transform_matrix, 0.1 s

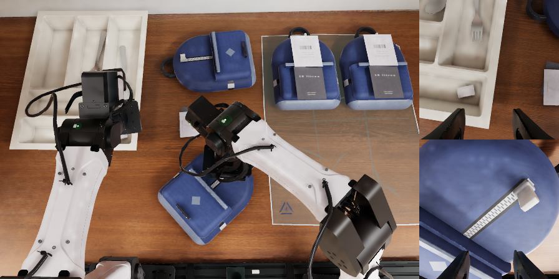R 242 42 111, -14 4 -99, -2 -100 -4, 35. L 354 277 188, 52 10 -85, 18 -98 -1, 37. Camera 59 55 896, 32 3 -95, 5 -100 -2
right matrix: 0.991 -0.020 -0.136 0.242 -0.015 -0.999 0.041 0.042 -0.136 -0.038 -0.990 0.111; gripper: 0.035
left matrix: 0.833 0.181 0.522 0.354 0.151 -0.983 0.101 0.277 0.532 -0.006 -0.847 0.188; gripper: 0.037

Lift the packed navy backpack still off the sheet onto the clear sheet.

right matrix: 0.970 0.237 -0.052 0.240 0.239 -0.970 0.047 0.056 -0.039 -0.058 -0.998 0.134; gripper: 0.038
left matrix: 0.820 0.171 0.546 0.362 0.137 -0.985 0.103 0.281 0.556 -0.009 -0.831 0.195
